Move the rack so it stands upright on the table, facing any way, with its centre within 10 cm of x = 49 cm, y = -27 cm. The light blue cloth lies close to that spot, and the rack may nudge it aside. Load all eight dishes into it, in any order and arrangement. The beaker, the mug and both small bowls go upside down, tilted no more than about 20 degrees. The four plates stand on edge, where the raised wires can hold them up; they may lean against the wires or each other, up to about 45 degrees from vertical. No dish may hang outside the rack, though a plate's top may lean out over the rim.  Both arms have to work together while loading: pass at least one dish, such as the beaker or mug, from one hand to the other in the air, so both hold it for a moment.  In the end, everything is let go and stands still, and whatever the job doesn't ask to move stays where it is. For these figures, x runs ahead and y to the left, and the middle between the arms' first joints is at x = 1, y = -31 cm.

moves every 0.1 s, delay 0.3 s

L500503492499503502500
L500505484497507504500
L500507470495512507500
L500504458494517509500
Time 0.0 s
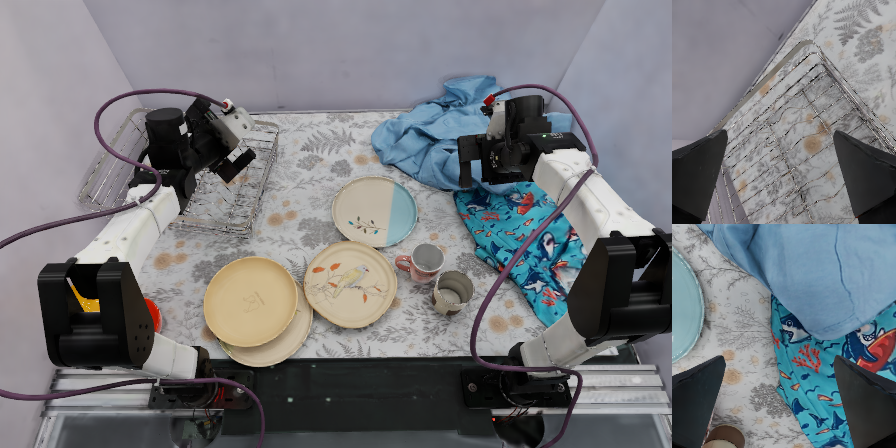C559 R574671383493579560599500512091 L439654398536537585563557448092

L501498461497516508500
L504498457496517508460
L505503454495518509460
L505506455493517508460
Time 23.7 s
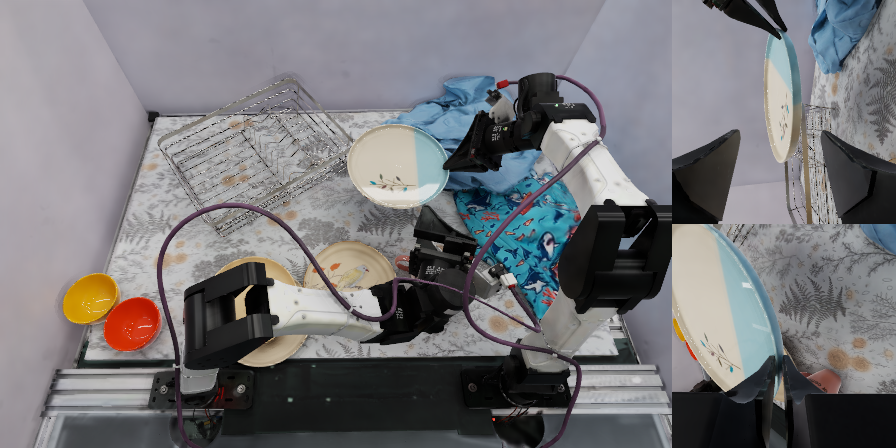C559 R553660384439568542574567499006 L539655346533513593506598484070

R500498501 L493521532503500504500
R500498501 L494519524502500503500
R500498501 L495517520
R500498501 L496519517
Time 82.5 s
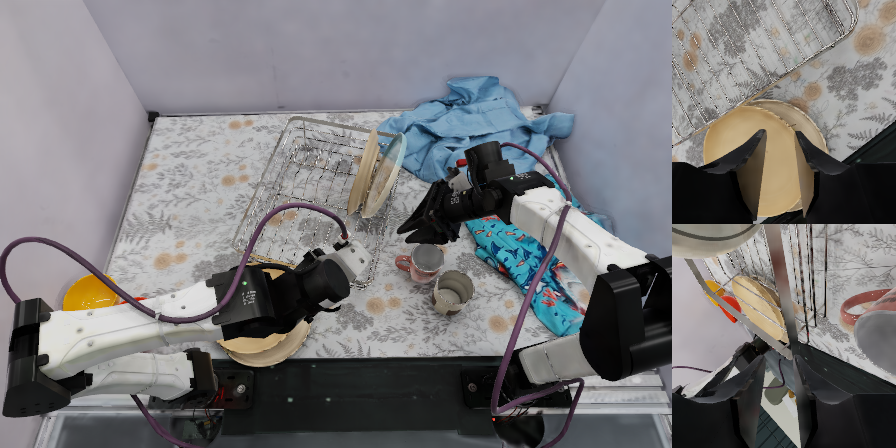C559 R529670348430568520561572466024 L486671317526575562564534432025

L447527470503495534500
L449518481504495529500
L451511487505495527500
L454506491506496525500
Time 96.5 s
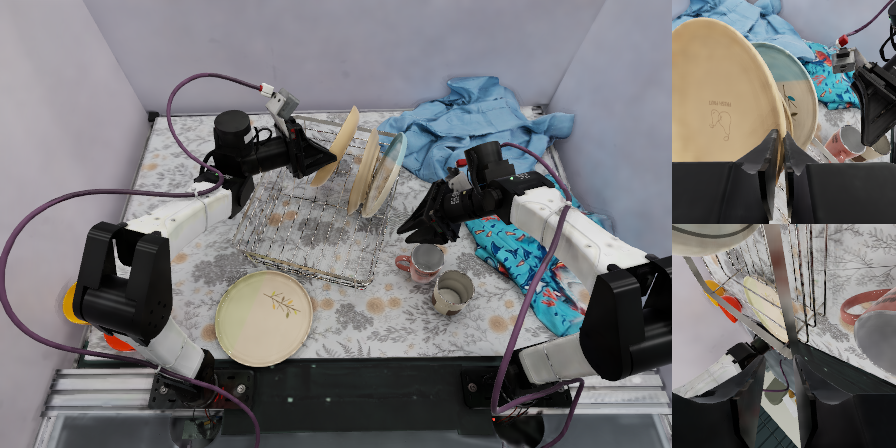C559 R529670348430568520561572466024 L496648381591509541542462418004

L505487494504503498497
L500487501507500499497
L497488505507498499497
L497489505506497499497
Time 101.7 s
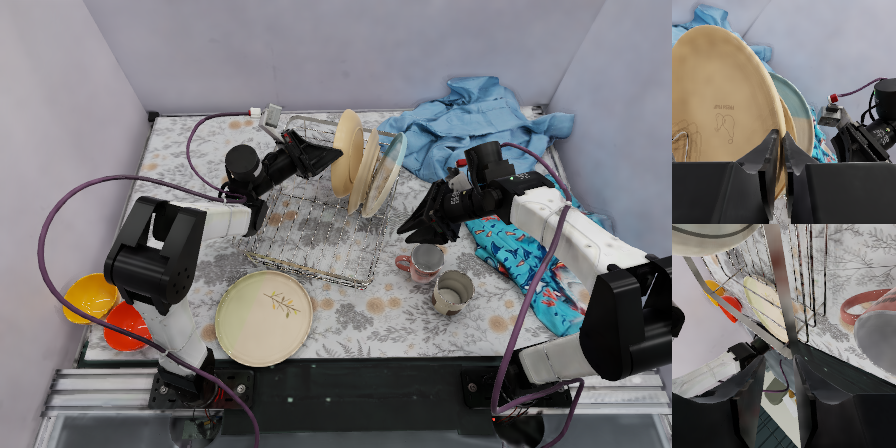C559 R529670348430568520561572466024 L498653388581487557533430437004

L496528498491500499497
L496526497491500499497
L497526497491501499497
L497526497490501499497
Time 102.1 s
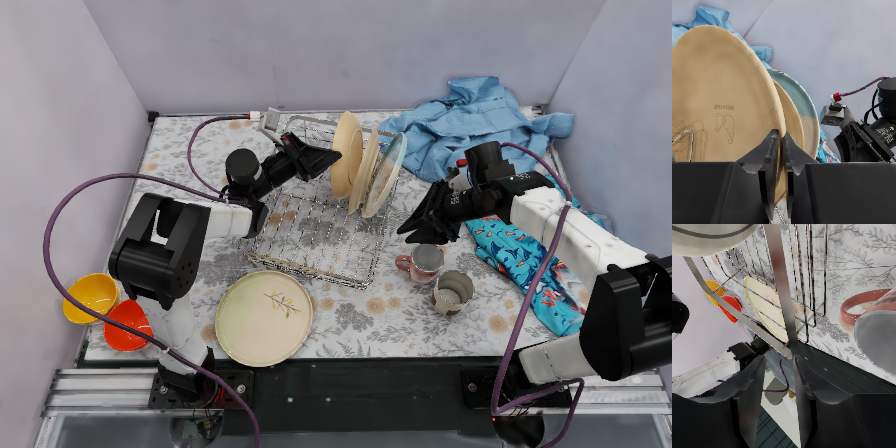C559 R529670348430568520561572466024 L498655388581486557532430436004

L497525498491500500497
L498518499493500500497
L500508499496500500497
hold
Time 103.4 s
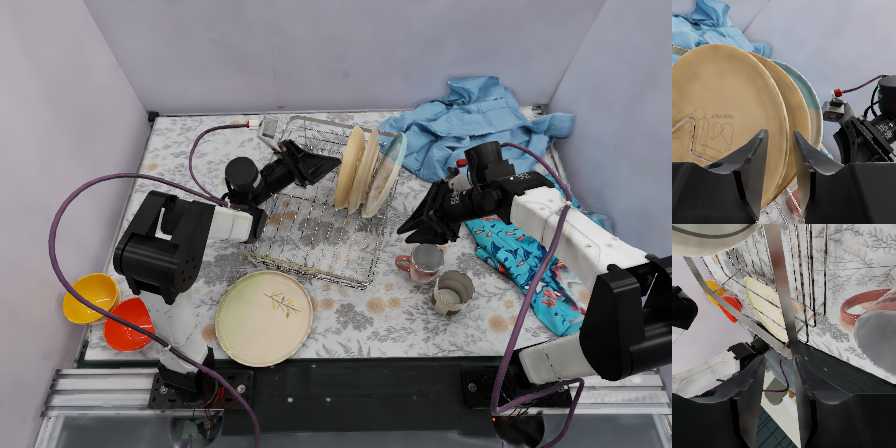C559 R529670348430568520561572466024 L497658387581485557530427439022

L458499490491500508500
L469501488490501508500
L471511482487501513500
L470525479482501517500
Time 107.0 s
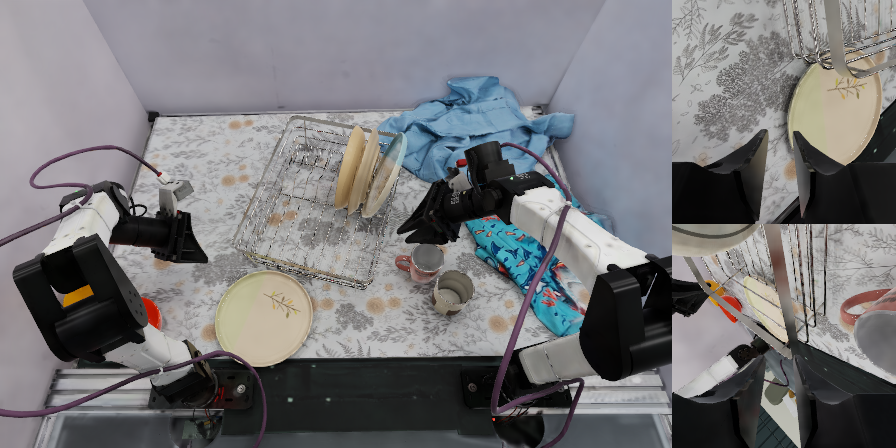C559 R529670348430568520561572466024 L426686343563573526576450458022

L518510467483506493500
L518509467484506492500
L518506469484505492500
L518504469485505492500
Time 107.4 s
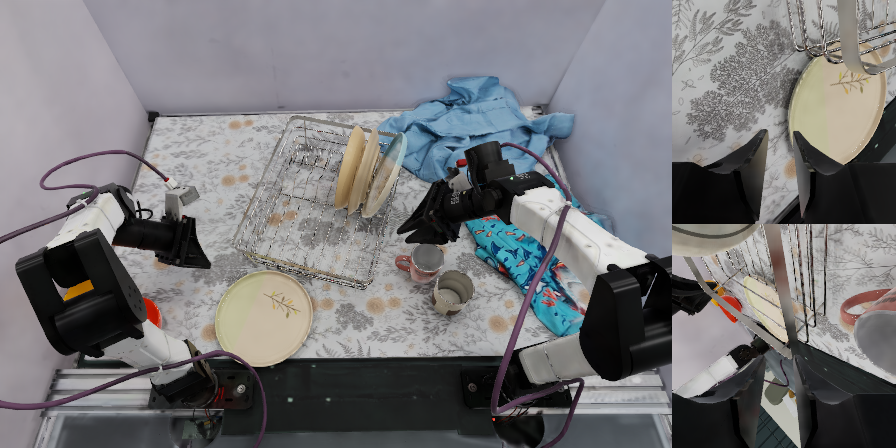C559 R529670348430568520561572466024 L427689342563574522575449459022

L517501470486504492500
L517500470487504492500
L517500470486504492500
L517500470486504492500
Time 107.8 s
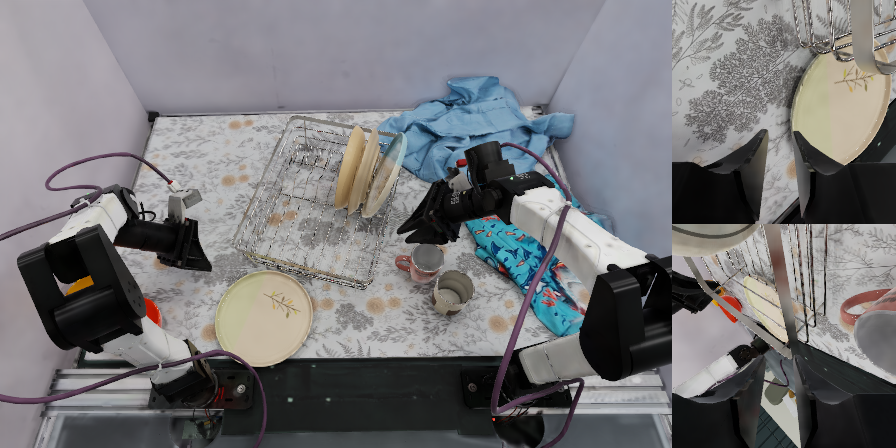C559 R529670348430568520561572466024 L427691342563575520575448459022

L517498471487504492500
L515496474488503493500
L512494479490501494500
L509493484492500495500
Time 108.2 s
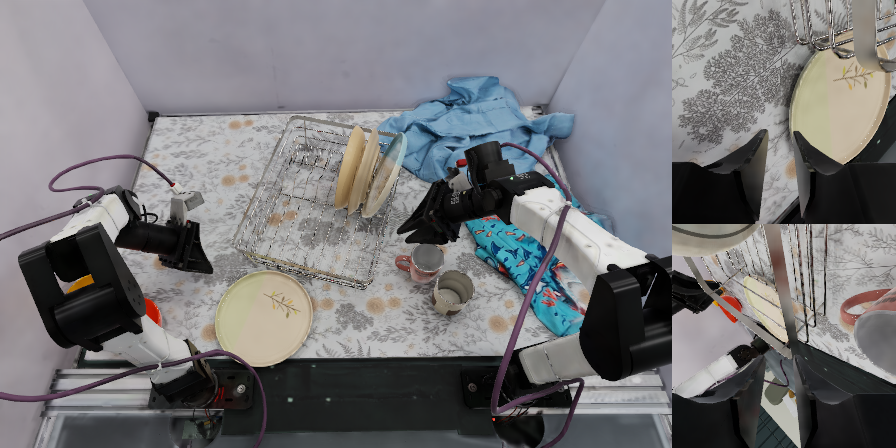C559 R529670348430568520561572466024 L428693340564575517574447458022

L507494488493500496500
L506495491495500497500
L504497494497499498500
L502498498
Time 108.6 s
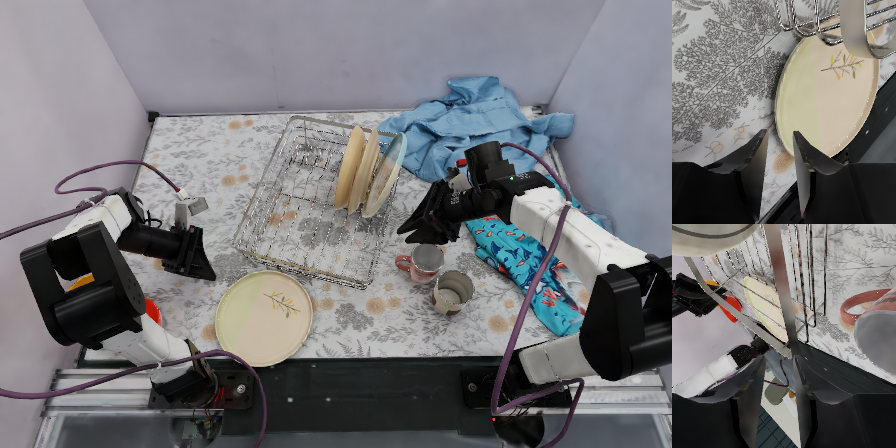C559 R529670348430568520561572466024 L430692336567573511571441461022

hold
L500499502
L500499502
L500499502
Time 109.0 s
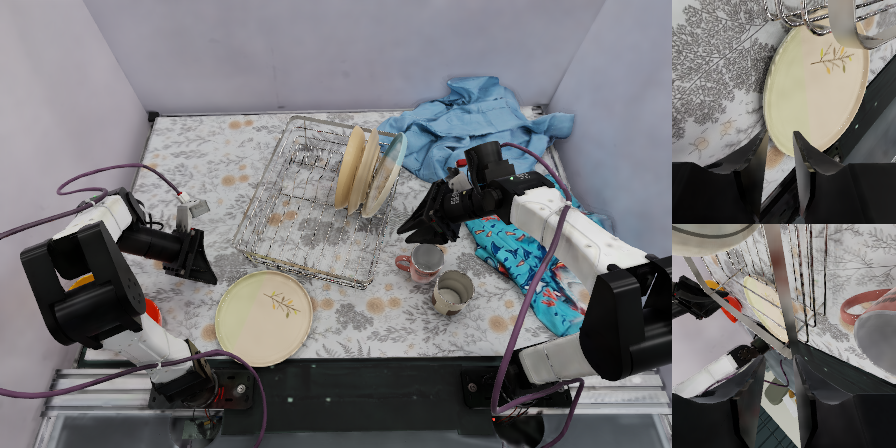C559 R529670348430568520561572466024 L431692334568573508570439463022

L500499502
L500499502
L500499502
L499499502
L499499502
L501508501
L504516500
L506524498
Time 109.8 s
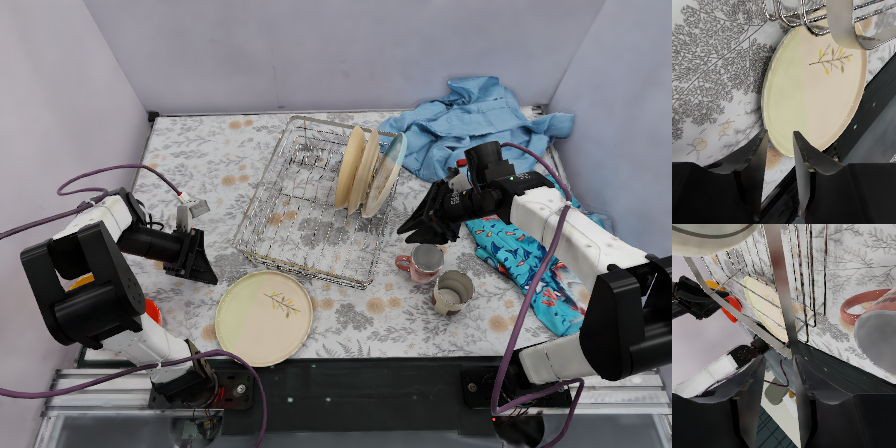C559 R529670348430568520561572466024 L432692334569572508569438463022

L506528499
L504521503
L504520503
L505519503
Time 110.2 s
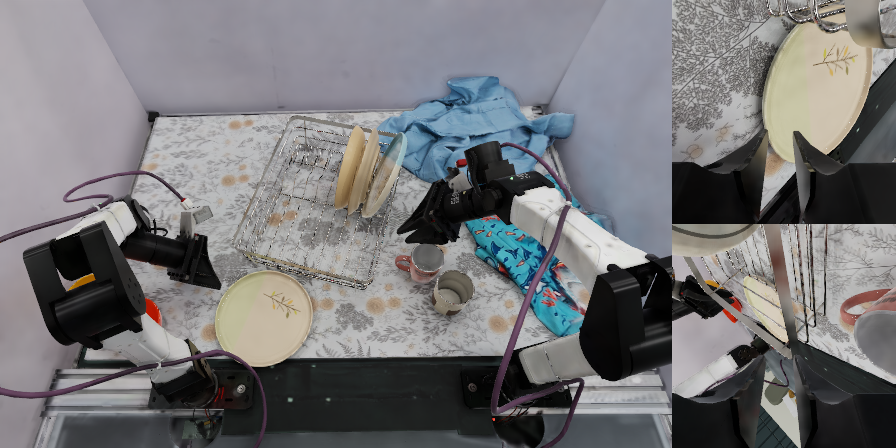C559 R529670348430568520561572466024 L433696332569572508569438464022

L506518500
L506517499
L504514501
L505514500
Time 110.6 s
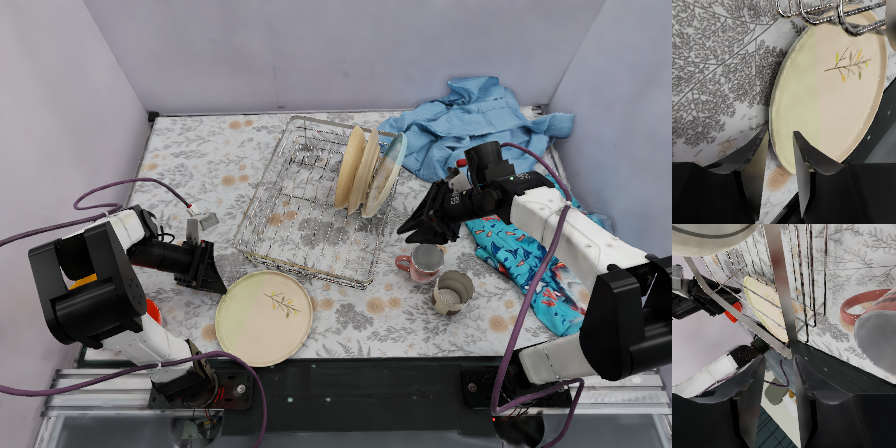C559 R529670348430568520561572466024 L435702331568573510570439463022

L504511501
L502508501
L501506502
L500505501
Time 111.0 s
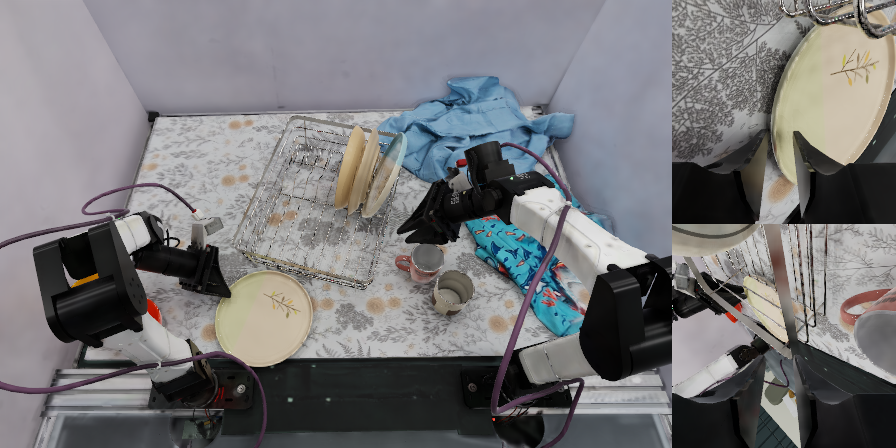C559 R529670348430568520561572466024 L436704331568573510570440462022

L500505501
L500505500499501500486
L500505500499501500486
L499504500499502501491
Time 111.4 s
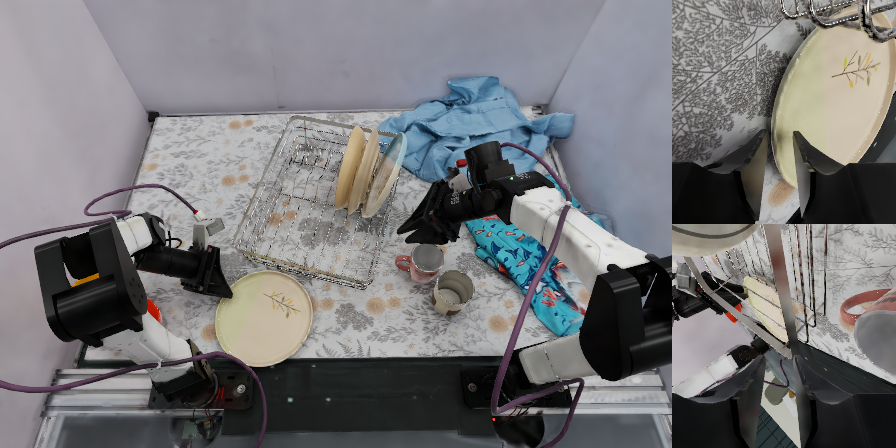C559 R529670348430568520561572466024 L437705331568572511570439463022

hold
hold
L499501499
L499502499
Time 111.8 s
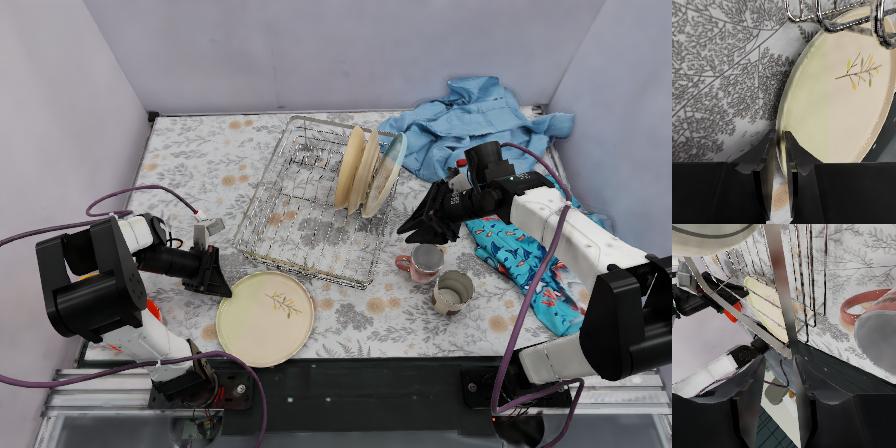C559 R529670348430568520561572466024 L437706331569572510570438463008

L499503498
L500505498
L500507497
L501508497
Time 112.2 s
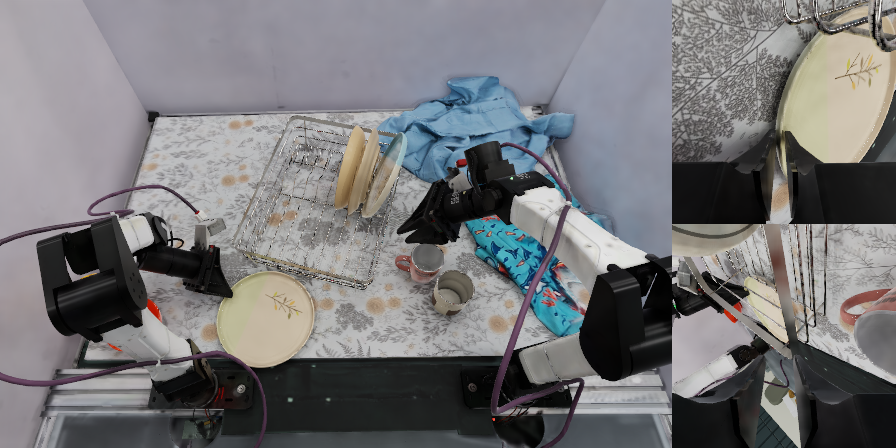C559 R529670348430569520561572466024 L437706331569572509569438463008

L500509497
L500509497
L500509496
L500509496499500501492
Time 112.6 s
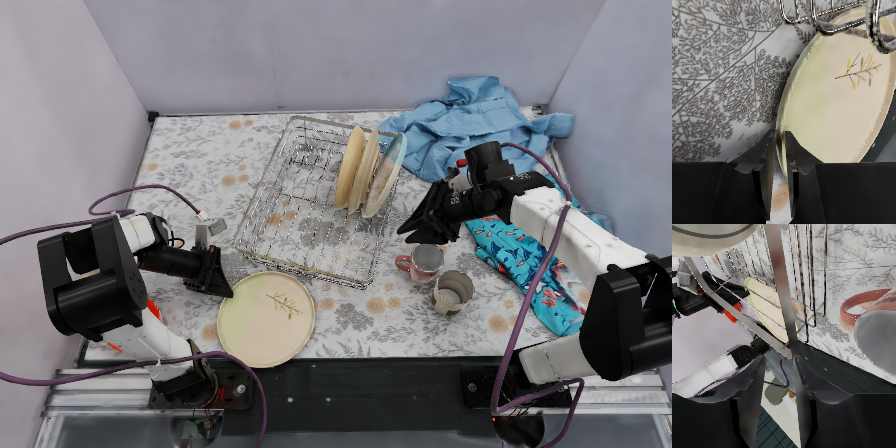C559 R529670348430569520561572466024 L438706331569571509569438463008

L499509496500500502492
L499509496500500502493
L499509496500500502493
L499509496500500502493
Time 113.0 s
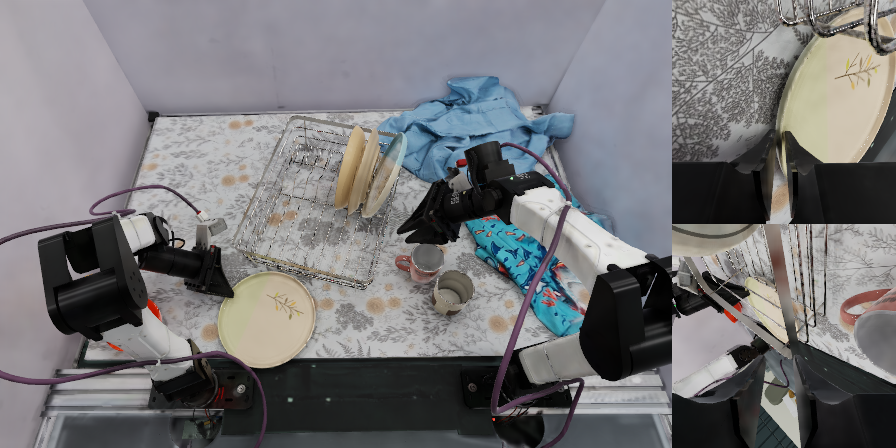C559 R529670348430569520561572466024 L438706331570571509568437463008

L498509496
L498509496
L498509496
L498509496
L498509496
L498509496
L498509496
L498509496
L498509496
L498509496
L498509496
L498509496
L498509496
L498509496
L498509496
R497495499503502501500 L500500491499500501493
R495489499505505503500 L501491485
R490480498509511505500 L503482479498500499493
R487471498514515507500 L504473475498500498493
R484464500517518508540 L506465474497500497493
R484461504518521509540 L508461471496499495494
R484461508517523509535 L509460470495498494495
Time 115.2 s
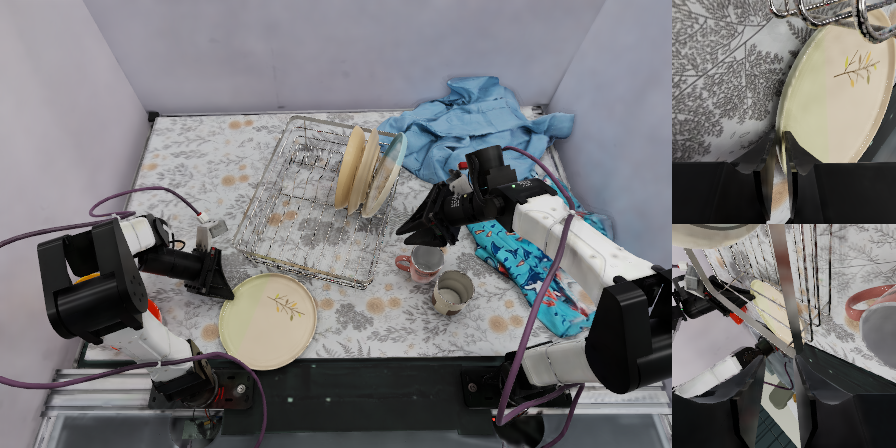C559 R527668345429566527557575466024 L438704329570571508568438461007

R485463509517524510508 L512457466492498492495
R486463511516525510505 L520447463491496488495
R488462512517526511500 L526438463491493484495
R491464513516525510500 L532434471493490483495
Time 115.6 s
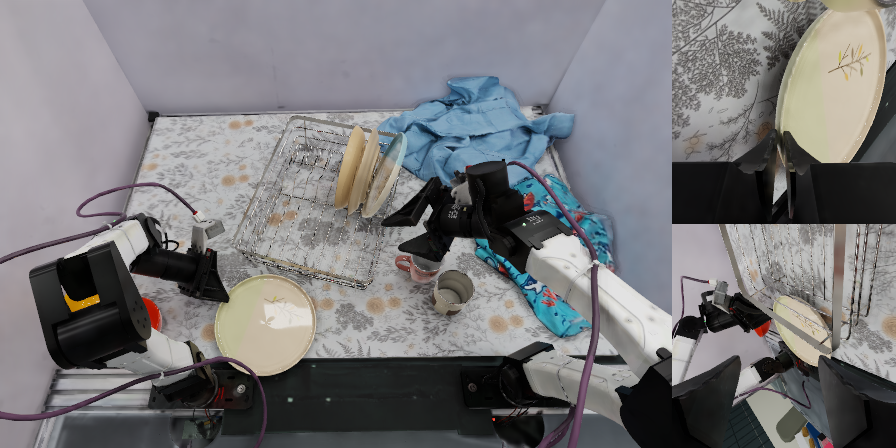C559 R522659342430556544548583471067 L438698325568573509568441458006

R494466514515524510500 L537432479494488481495
R497468515514523509500 L543433485494486479495
R501476516511519507500 L538445490493487480495
R501476514511518507500 L534446502492484480495
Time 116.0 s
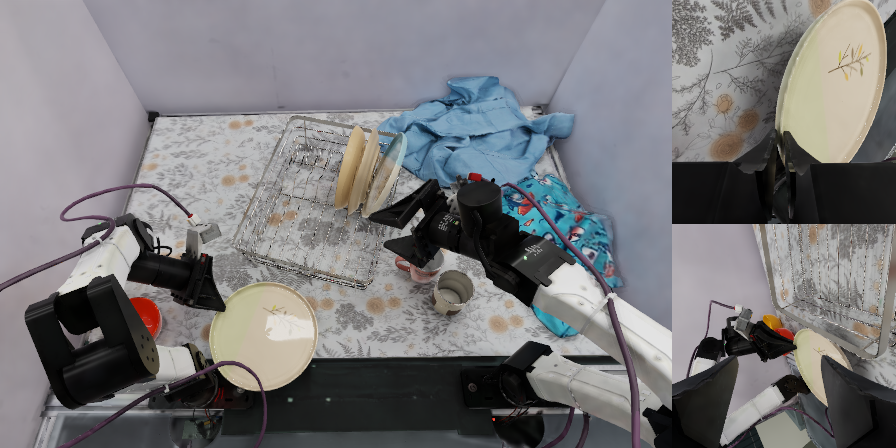C559 R516650340434544561538589476070 L440687317569572508568439459006

R501475512511518508500 L529446514492482481495
R498472508513519508500 L528441525494480482495
R500475507511515508500 L525449521496483483495
R502474509511517508500 L520451525497482483495
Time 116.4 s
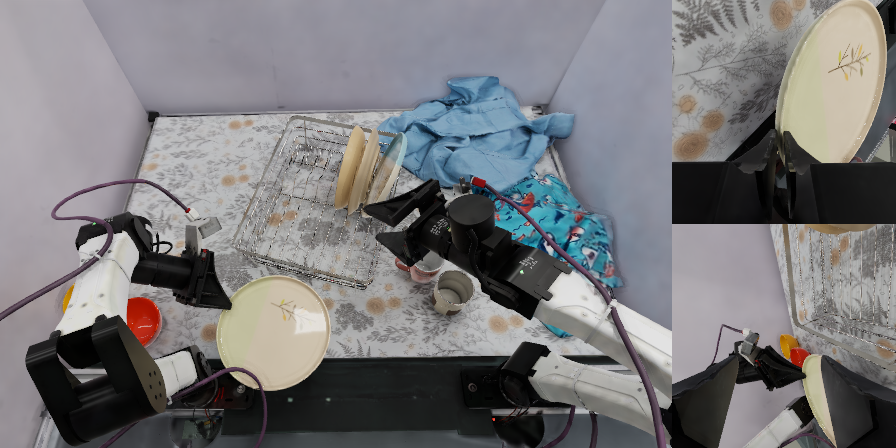C559 R513645342443535574530593480070 L446676317572568512567435464006

R503474510511518508500 L515453529498482484495
R500471508512519509500 L512450538499482486495
R500476506510515507500 L512456532500485486495
R505481510507513506500 L511457533500485486495
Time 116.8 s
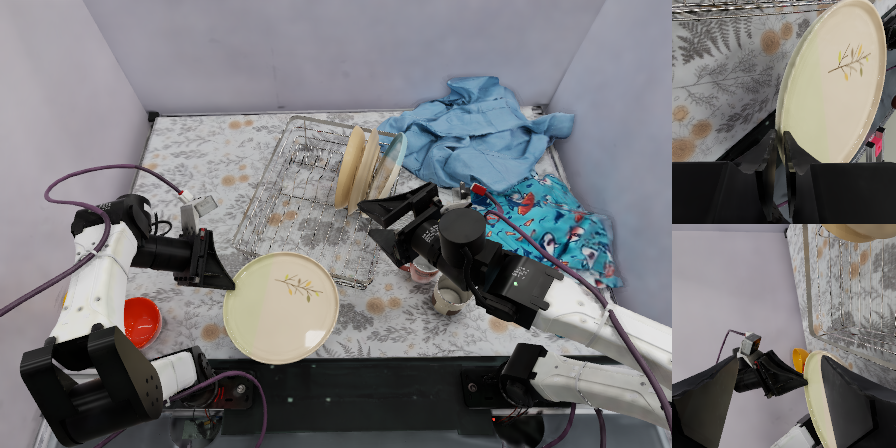C559 R511640341449526582525596485070 L448668323572567519570433474006

R508485511505510505500 L508458534500485487495
R507487509504508504500 L506453541501484488495
R505489507503506504500 L506458534502487489495
R504490506503505503500 L505459534502485490495
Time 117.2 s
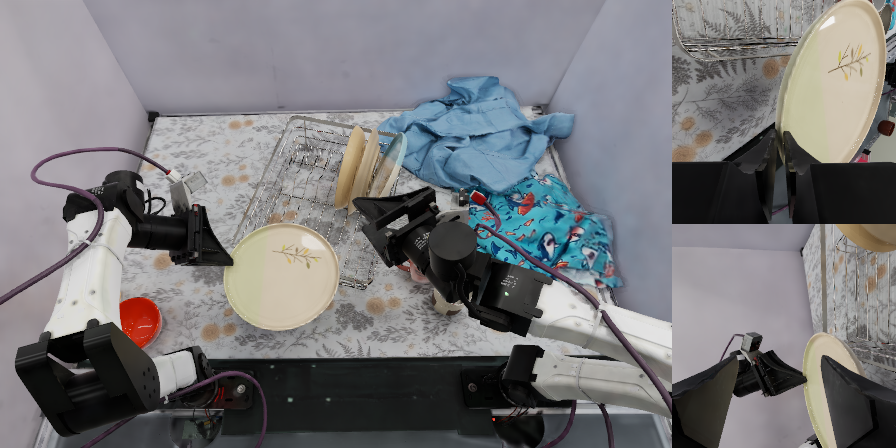C559 R509637340453519586521597490070 L448662332570567526572433481006

R504492506502504503500 L504460533501483492495
R502494503501502502500 L503457538501482494495
R501497502 L503462531503485494495
R500498500 L505463528503484495495
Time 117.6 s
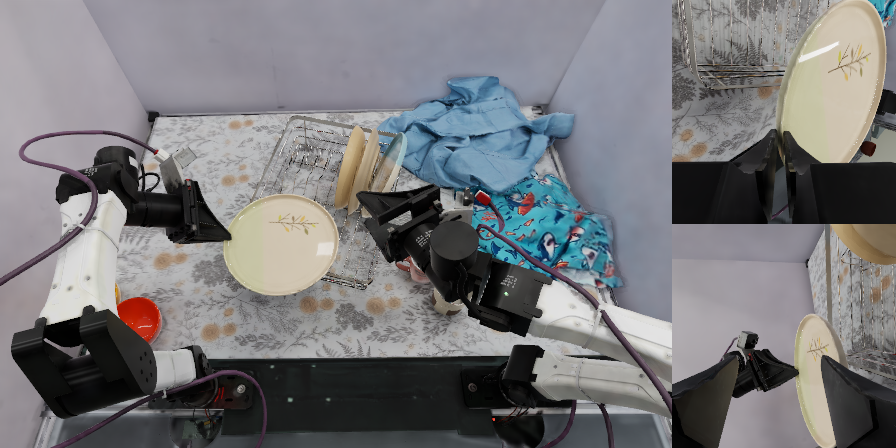C559 R510635342458516589518598491070 L447655342567566534572431492006

L508464522502483495495
L510461523503482496495
L508462521506485496495
L509464517507486496495
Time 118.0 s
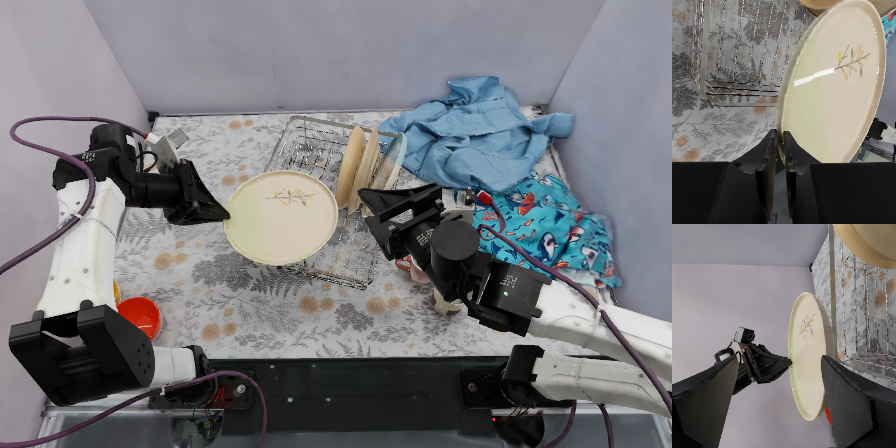C559 R511634342458515590517598491070 L446651349561569540574433503006

L509465512507487496495
L511463510509488496495
L512460509511489496495
L511457510513489496495
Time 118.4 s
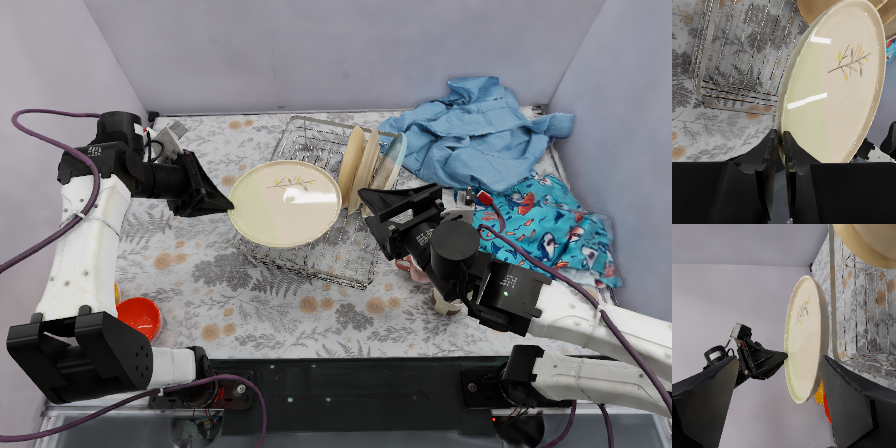C559 R511634342458515590517598491070 L448649352553573543575436517006

L511456510513490496495
L510456511513490496495
L508459512514492495495
L506462511514494494495
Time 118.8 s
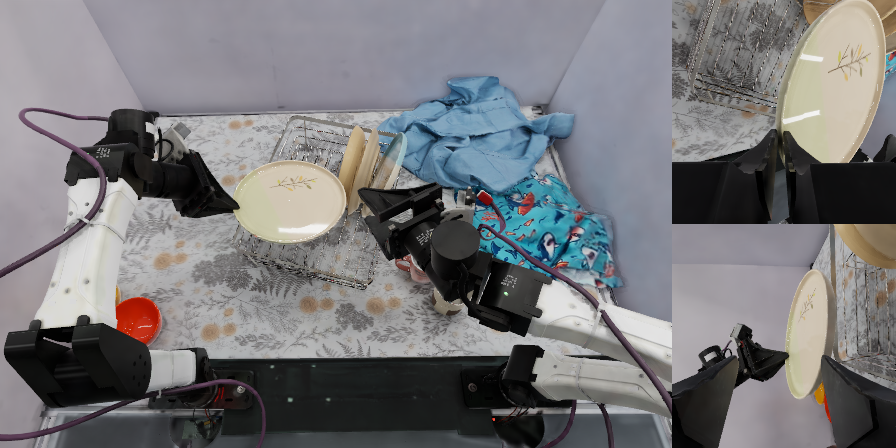C559 R510634342458515590517598492070 L451648351547576544576439524006

L505463510514496494495
L505463510515497494495
L505464510515497494495
L505463510515498494495
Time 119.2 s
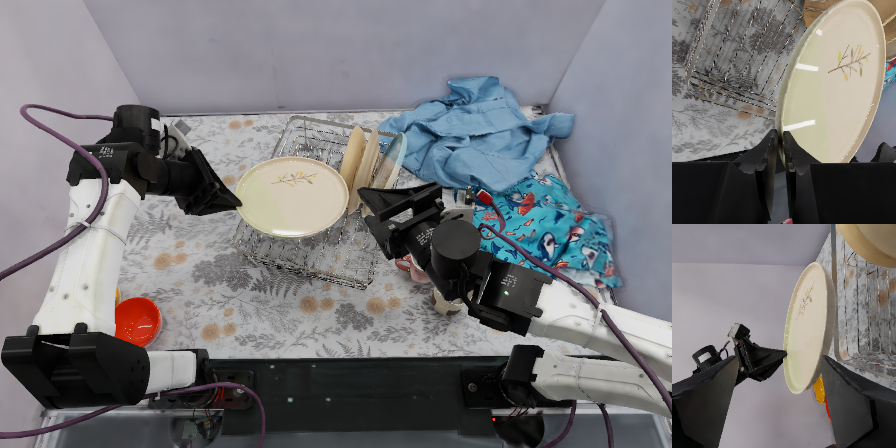C559 R510633342458515589517598492070 L451647352544577545575440528006

L505465510515499494495
L505472510513500495495
L505484509508501496495
L504495506503502497495
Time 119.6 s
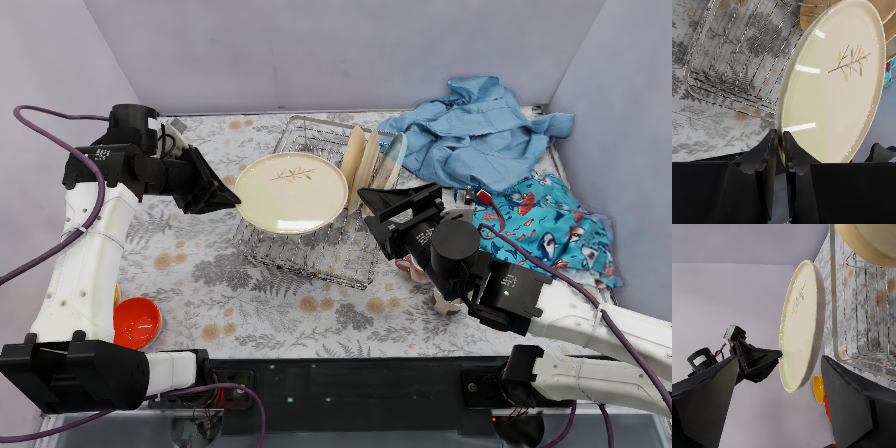C559 R510634342458515589517598491070 L451643352544575550574439528006

L502501505
L501502504
L500503503
L500504502
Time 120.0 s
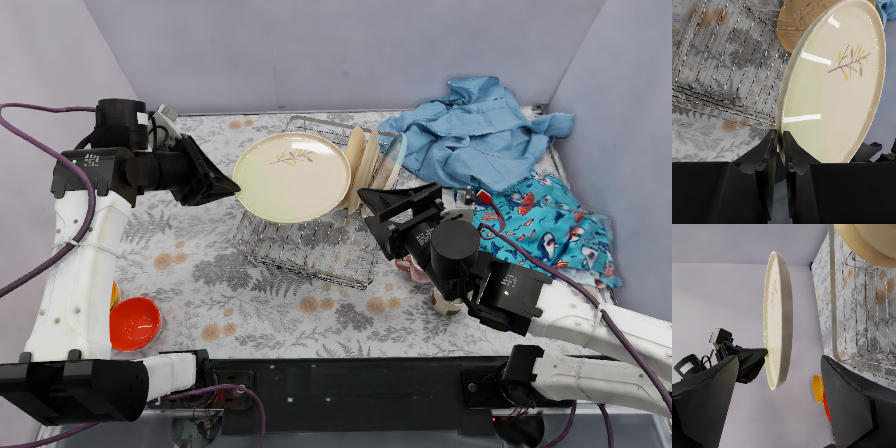C559 R510634342458516589518598491070 L453637353546568556572434521006

L499503501
hold
hold
hold
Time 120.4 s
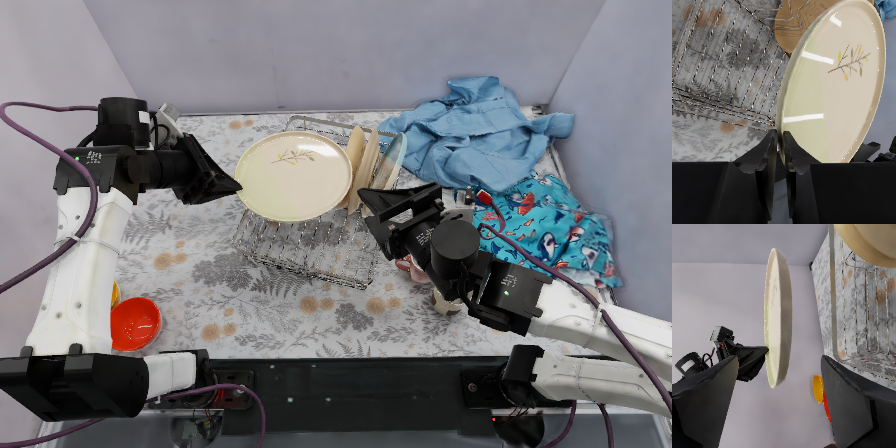C559 R510634342458516589518598491070 L453638354547568556571433521006

R493502507499500501500
R486504514498499501500
R478506520497498502500
R473505521498497503500
R470501517499497504500
R471496514501497505500
R477493509502498505500
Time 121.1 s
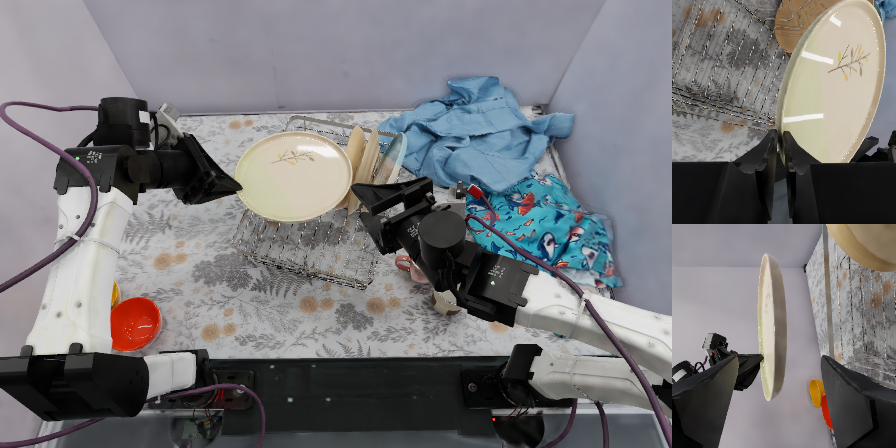C559 R507637347459519589519597488070 L453638354547568556571433521006

R482493507502498505500
R485493506502499504500
R484493506502499504500
R485495506502499504500
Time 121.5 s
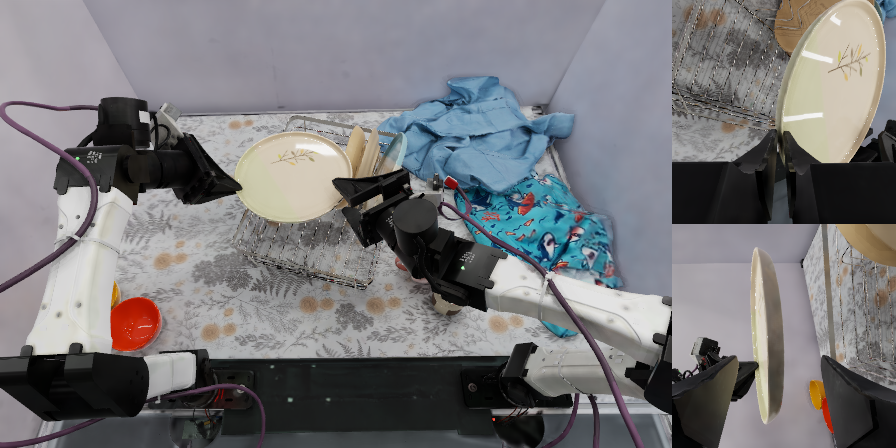C559 R500639351457521588519597486070 L453638354547568556572434521006

R489496503502499503500
R490496502502499503500
R490495502502499503500
R488495503502499503500
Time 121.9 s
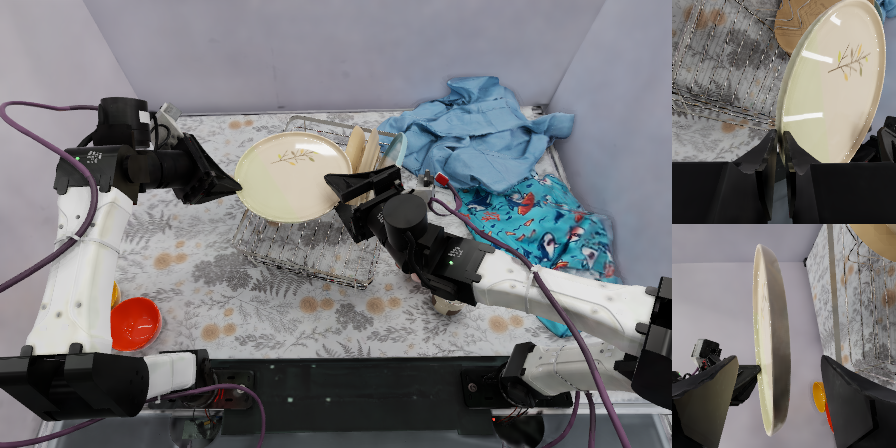C559 R496639353457521588519597486070 L453638354547568556572434521006

R488496503502499503500
R490496502502499503500
R493495500502499503500
R494494499502499503500
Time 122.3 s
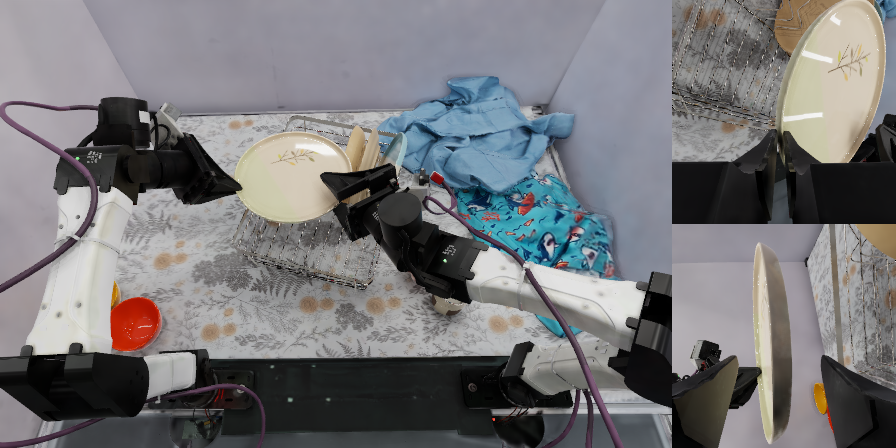C559 R495639354457520588518597487070 L453638354547568556572434521006

R495494499501499503500
R495495499501499502460
R495496499501499502460
R495497498501499502460
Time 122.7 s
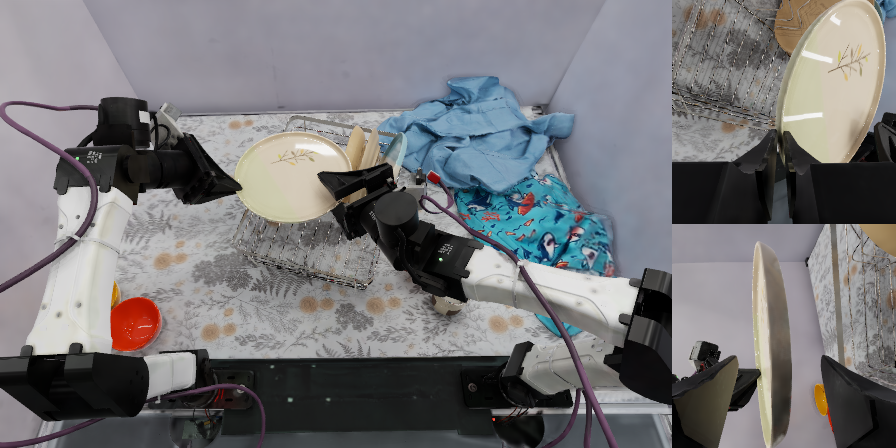C559 R494640355456520588518598487070 L453638354547568556572434521006

R496499498501499501468
R498500499501500501473
R499496499501500501488
R499497499501500501488
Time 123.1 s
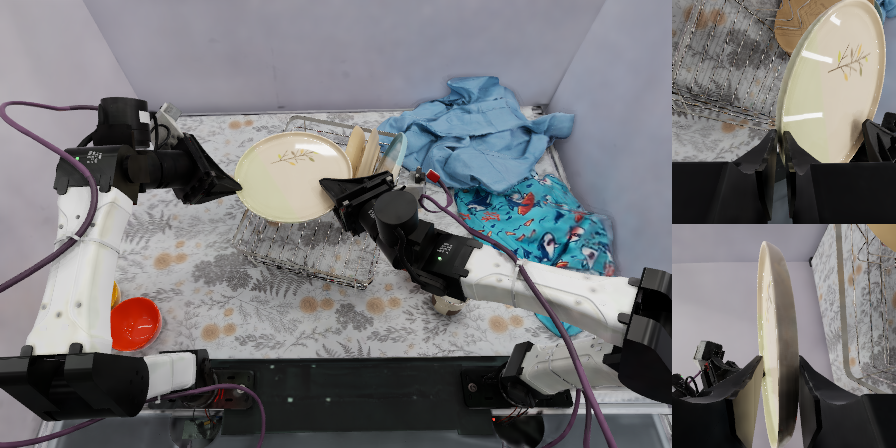C559 R493639355457519588517598487013 L453637355547568556572433521006

R499497498501500501488
R500497499
R500497499
R500498499
R500497499
R500497499
R500498499
R500498499
